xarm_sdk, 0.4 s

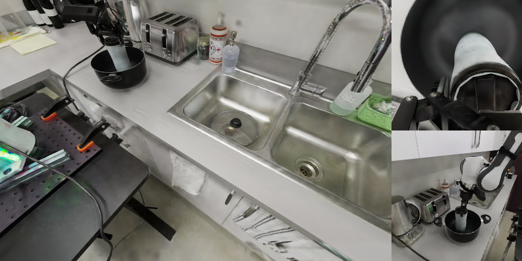R 511 190 339, 12 4 -99, -36 93 -1, 88. Camera 98 -519 661, 51 34 -79, 55 -84 -1
arm.set_servo_cartesian([510.5, 190.4, 338.5, -179.6, 7.2, -159.1])
arm.set_gripper_position(850)

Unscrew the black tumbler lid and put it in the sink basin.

arm.set_servo_cartesian([518.4, 191.0, 356.2, -179.8, 0.0, -159.6])
